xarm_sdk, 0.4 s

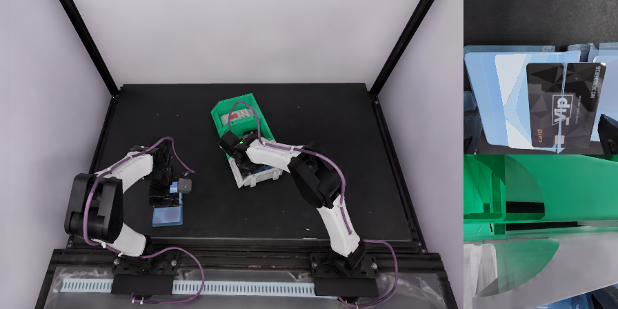R 351 -47 29, 39 -24 -89, 32 -87 37, 59. L 229 269 40, 0 0 -100, -100 -7 0, 86. Camera -170 11 970, 51 3 -86, 2 -100 -2
right.set_servo_cartesian([351.5, -47.2, 28.9, 157.2, -15.1, 26.3])
right.set_gripper_position(576)
left.set_servo_cartesian([229.2, 268.6, 40.5, 179.9, 0.0, -86.1])
left.set_gripper_position(846)

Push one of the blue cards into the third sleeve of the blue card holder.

right.set_servo_cartesian([352.1, -43.7, 30.7, 156.6, -16.3, 25.9])
right.set_gripper_position(583)
left.set_servo_cartesian([225.7, 271.1, 34.3, 179.1, 0.0, -86.1])
left.set_gripper_position(850)
